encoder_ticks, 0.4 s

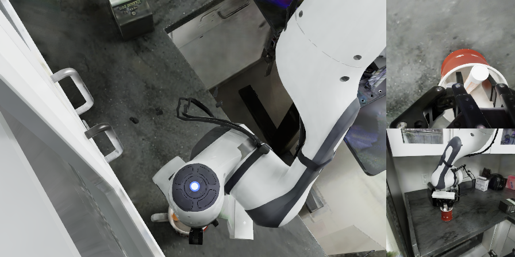R joints 18 37 -2 -110 2 145 45, 589 179 84, -4 1 -100, 52 85 -1, 32. Camera 652 271 1056, -14 -26 -95, -88 47 0
2257,2465,2027,795,2074,3703,2562,32

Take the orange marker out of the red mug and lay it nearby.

2261,2478,2024,796,2070,3728,2563,32
